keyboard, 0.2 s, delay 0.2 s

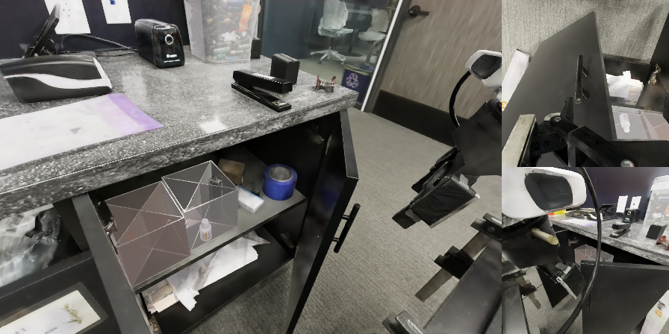R 250 254 254, -20 96 19, -69 0 -73, 88. Camera 207, 4 61 79, 100 -6 0

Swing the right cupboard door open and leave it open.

esc
